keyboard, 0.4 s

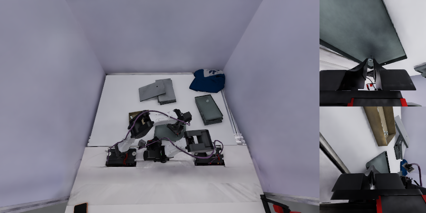R -34 944 275, -36 48 80, 29 -75 59, 0. L 133 940 305, -1 100 0, 71 1 70, 19. Camera 969, 0 87 50, 100 0 0

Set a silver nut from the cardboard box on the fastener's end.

L> f2 x19
